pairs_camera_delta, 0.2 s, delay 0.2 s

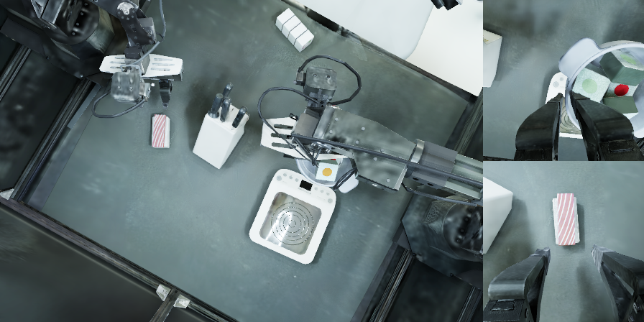R -191 -123 712, -2 62 78, -100 -5 1, 44. L 107 -21 627, 2 5 100, 99 13 -2, 4. Camera 784, 0 -8 -100

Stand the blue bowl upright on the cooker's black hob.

R: position x=-1 y=+2 z=+4 rotation rx=+0.2 ry=-0.3 rz=+1.6 grip=-1 | L: position x=-14 y=+67 z=-6 rotation rx=+0.4 ry=-0.4 rz=-0.4 grip=-4
